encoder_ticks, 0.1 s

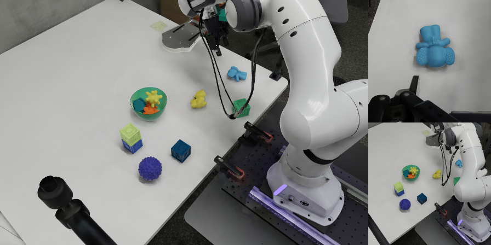R joints -28 62 -5 -64 -12 101 -40, 524 -395 136, -48 -4 -88, -22 97 8, 87. Camera 2 508 955, 39 -47 -79, -77 -64 0
1733,2749,1988,1321,1916,3198,1596,87

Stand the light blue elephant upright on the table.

1730,2806,1978,1360,1903,3206,1596,88
